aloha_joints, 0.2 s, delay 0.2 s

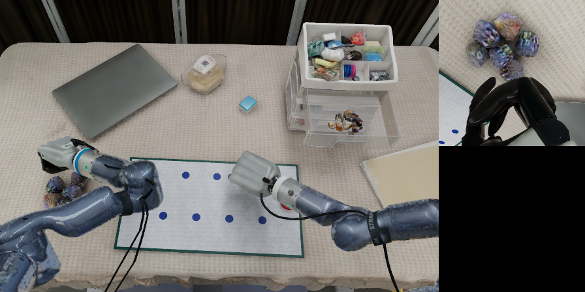R joints 45 -90 10 -88 -76 37 -59, 368 -90 32, 0 0 -100, 47 88 0, 18, tips -15 99 109, -31 120 133, -30 80 81, -46 82 72, -61 84 62. L joints -45 -122 -60 -73 19 106 95, 383 338 62, 3 -2 -100, 72 70 0, 52, tips 24 92 119, 42 137 132, 35 83 74, 52 79 71, 66 78 58. Camera 9 -4 871, 49 -1 -87, 0 -100 1
[-0.781, -2.125, -1.054, -1.267, 0.339, 1.851, 1.653, 0.54, 0.024, 0.092, 0.119, 0.042, 0.137, 0.132, 0.035, 0.083, 0.074, 0.052, 0.079, 0.071, 0.066, 0.078, 0.058, 0.782, -1.574, 0.167, -1.533, -1.319, 0.641, -1.038, 0.19, -0.015, 0.099, 0.109, -0.031, 0.120, 0.133, -0.030, 0.080, 0.081, -0.046, 0.082, 0.072, -0.061, 0.084, 0.062]

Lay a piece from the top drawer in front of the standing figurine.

[-0.812, -2.169, -0.987, -1.076, 0.301, 1.738, 1.520, 0.60, 0.024, 0.092, 0.119, 0.042, 0.137, 0.132, 0.035, 0.083, 0.074, 0.052, 0.079, 0.071, 0.066, 0.078, 0.058, 0.772, -1.645, 0.143, -1.421, -1.400, 0.658, -0.960, 0.00, -0.015, 0.098, 0.109, -0.031, 0.120, 0.133, -0.030, 0.080, 0.081, -0.046, 0.082, 0.072, -0.061, 0.084, 0.062]
